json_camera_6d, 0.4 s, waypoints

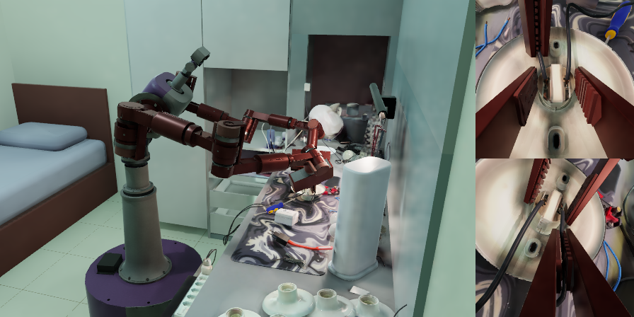R 303 125 1674, 20 51 84, 92 -38 1, 2. L 293 115 1717, -15 90 -41, -98 -7 19, 33. Base. Camera 754, 0 -94 -34
{"right": {"position": [0.303, 0.125, 1.674], "rotation": [-0.324, -0.772, 0.548, 0.924, -0.381, 0.009], "gripper": 0.002}, "left": {"position": [0.293, 0.115, 1.717], "rotation": [-0.144, -0.435, -0.889, -0.978, -0.072, 0.194], "gripper": 0.033}, "base": [0.000, 0.000, 0.000]}

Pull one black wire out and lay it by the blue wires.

{"right": {"position": [0.304, 0.104, 1.666], "rotation": [-0.324, -0.773, 0.545, 0.923, -0.384, 0.006], "gripper": 0.000}, "left": {"position": [0.294, 0.115, 1.722], "rotation": [-0.143, -0.429, -0.892, -0.979, -0.073, 0.192], "gripper": 0.000}, "base": [0.000, 0.000, 0.000]}
